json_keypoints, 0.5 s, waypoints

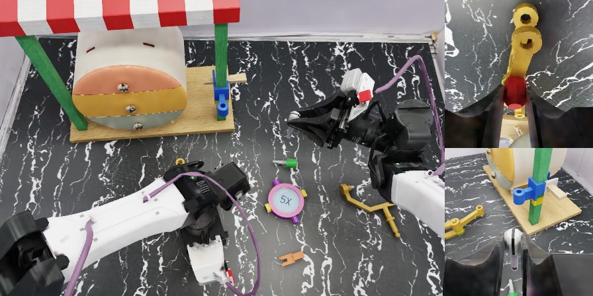R 386 -124 205, 37 93 0, 93 -37 0, 19. L 226 66 68, 3 -1 -100, -32 95 -2, 24. Camera -7 10 853, 44 1 -90, 3 -100 0
{"right": {"points": [342.6, -235.9, 204.4, 368.5, -117.2, 204.8, 404.4, -131.3, 204.7]}, "left": {"points": [222.7, 68.0, 187.6, 219.2, 87.2, 67.2, 233.5, 45.4, 68.2]}}

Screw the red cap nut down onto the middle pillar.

{"right": {"points": [342.5, -235.9, 204.3, 377.1, -120.6, 204.7, 395.7, -127.9, 204.7]}, "left": {"points": [222.4, 62.9, 203.1, 220.0, 70.8, 83.0, 231.4, 54.4, 83.4]}}
